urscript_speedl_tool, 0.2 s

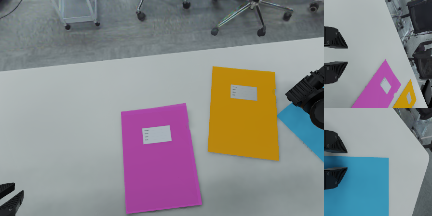R 513 750 384, 51 76 39, 61 0 -79, 29. L -352 610 39, 44 62 65, 83 0 -56, 27. Camera 770, 0 92 39, 100 0 0

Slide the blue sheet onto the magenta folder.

speedl(in_tool([0.000, 0.002, 0.000, 0.01, 0.01, 0.01]), a=5) # right
rq_move(224) # right
speedl(in_tool([0.000, 0.000, 0.000, 0.00, 0.00, 0.00]), a=5) # left
rq_move(190) # left
